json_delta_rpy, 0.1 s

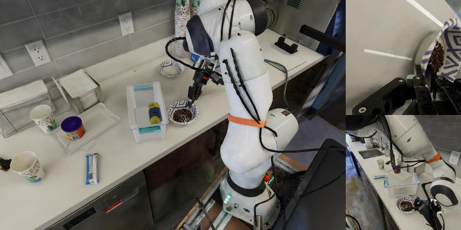R 396 -206 31, -10 69 -72, -8 72 69, 12. Camera -82 464 854, 44 -51 -74, -76 -65 -1

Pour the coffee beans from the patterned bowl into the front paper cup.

{"arm": {"position": {"x": 0.5, "y": 0.1, "z": 0.2}, "grip": 0.08}}
